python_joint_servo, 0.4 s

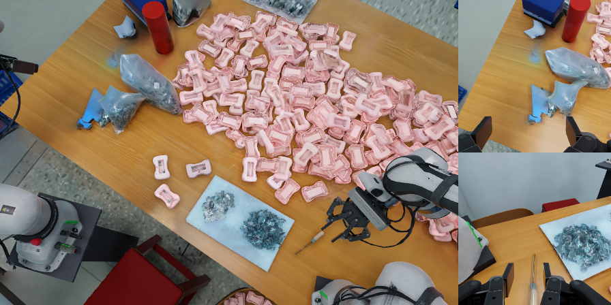R joints -99 30 87 -158 0 112 -140, 184 -376 118, -65 50 -58, 62 78 -2, 40. L joints 3 -64 7 -160 4 124 6, 347 526 394, 47 1 -88, 0 -100 -2, 90. Camera 25 -111 1095, 31 9 -95, 26 -96 0
right.servo_j([-1.733, 0.526, 1.526, -2.754, 0.000, 1.950, -2.448])
right.gripper.move(0.040)
left.servo_j([0.046, -1.118, 0.116, -2.799, 0.076, 2.163, 0.100])
left.gripper.move(0.090)

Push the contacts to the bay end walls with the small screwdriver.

right.servo_j([-1.743, 0.527, 1.537, -2.742, 0.011, 1.941, -2.466])
